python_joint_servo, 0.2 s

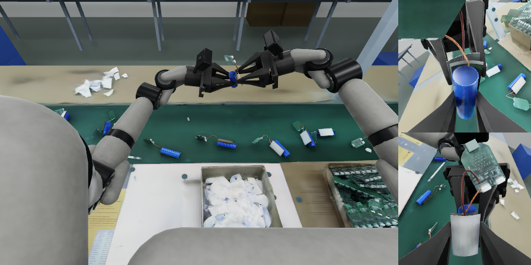R joints -23 35 -9 -105 16 -1 -78, 563 -55 246, 6 93 -35, 91 10 40, 29. L joints -24 17 -17 -84 13 -24 -74, 577 -34 224, -2 -99 -11, -84 7 -53, 19. Torso joints 560. Base. Camera 63 60 529, 70 0 -71, 0 -100 0
right.servo_j([-0.393, 0.603, -0.156, -1.829, 0.277, -0.018, -1.357])
right.gripper.move(0.029)
left.servo_j([-0.425, 0.293, -0.289, -1.462, 0.223, -0.425, -1.294])
left.gripper.move(0.019)
torso.move(0.560)
base.move(0.000, 0.000, 0.000)

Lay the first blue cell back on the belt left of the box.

right.servo_j([-0.395, 0.713, -0.144, -1.933, 0.300, 0.123, -1.351])
right.gripper.move(0.023)
left.servo_j([-0.464, 0.399, -0.256, -1.445, 0.152, -0.385, -1.295])
left.gripper.move(0.000)
base.move(0.000, 0.000, -0.004)
